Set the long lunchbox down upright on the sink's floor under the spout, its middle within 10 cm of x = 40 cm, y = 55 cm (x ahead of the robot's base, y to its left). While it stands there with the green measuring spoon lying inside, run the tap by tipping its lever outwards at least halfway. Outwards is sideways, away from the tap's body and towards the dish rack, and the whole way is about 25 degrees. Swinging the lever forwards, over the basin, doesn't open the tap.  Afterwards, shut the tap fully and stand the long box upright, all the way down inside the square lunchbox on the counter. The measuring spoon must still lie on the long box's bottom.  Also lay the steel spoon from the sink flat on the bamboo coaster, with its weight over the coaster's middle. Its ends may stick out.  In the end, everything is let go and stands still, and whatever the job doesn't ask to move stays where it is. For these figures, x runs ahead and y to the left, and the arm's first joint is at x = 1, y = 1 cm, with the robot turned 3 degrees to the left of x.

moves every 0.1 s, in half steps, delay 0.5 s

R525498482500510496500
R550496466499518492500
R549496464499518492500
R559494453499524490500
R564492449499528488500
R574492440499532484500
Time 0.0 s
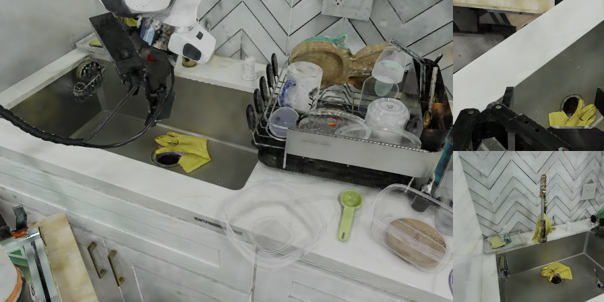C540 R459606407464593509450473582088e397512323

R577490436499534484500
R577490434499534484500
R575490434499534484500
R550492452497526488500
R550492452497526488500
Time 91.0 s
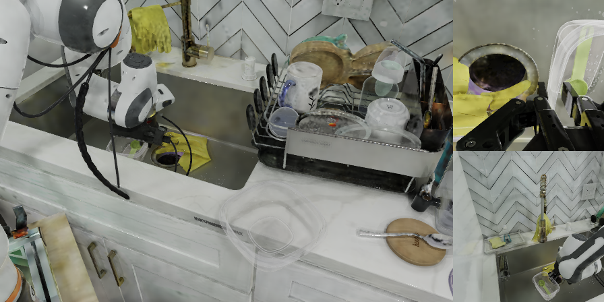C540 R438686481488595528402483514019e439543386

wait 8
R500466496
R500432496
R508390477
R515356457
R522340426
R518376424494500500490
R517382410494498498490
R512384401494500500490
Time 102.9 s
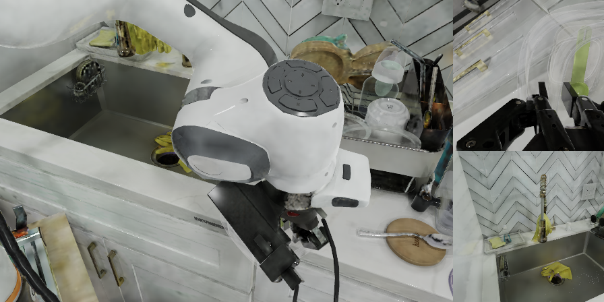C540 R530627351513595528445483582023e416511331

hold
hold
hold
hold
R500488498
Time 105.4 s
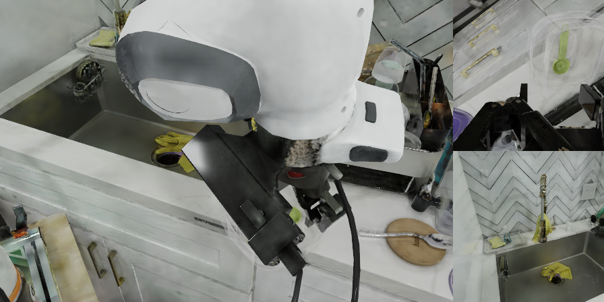C540 R526595337514594531445481582060e399511328

R506502498
hold
hold
hold
hold
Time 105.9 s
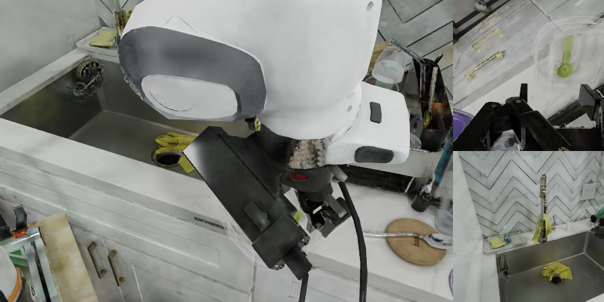C540 R526595335513595528445483582060e400511328

hold
hold
hold
hold
hold
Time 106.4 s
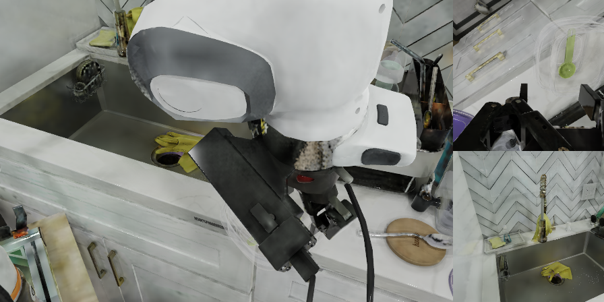C540 R527595335513595528445483582060e401511328

hold
hold
hold
hold
hold
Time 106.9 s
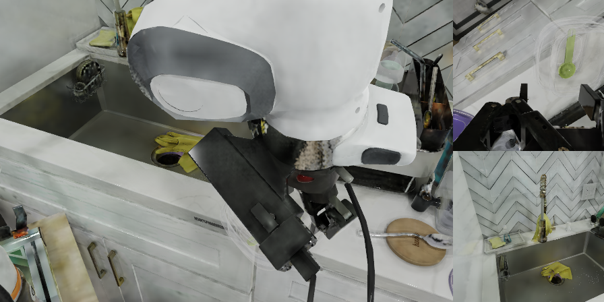C540 R527595335513595528445483582060e401511328

hold
hold
hold
hold
hold
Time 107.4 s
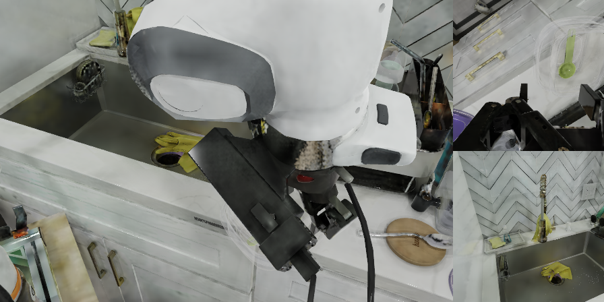C540 R527595335513595528445483582060e401511328

done
